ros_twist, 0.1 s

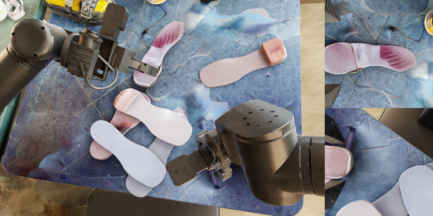R 236 -229 23, -5 7 -100, 87 50 -1, 72. L 503 -19 69, 34 -14 -93, -40 -91 -1, 108. Camera 158 -195 703, 31 14 -94, 4 -99 -14

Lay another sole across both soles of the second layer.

right_twist: {linear: {x: 0.000, y: -0.005, z: -0.002}, angular: {x: 0.00, y: 0.00, z: 0.00}}
right_gripper: {position: 0.031}
left_twist: {linear: {x: 0.003, y: -0.017, z: -0.066}, angular: {x: 0.00, y: 0.00, z: 0.00}}
left_gripper: {position: 0.108}
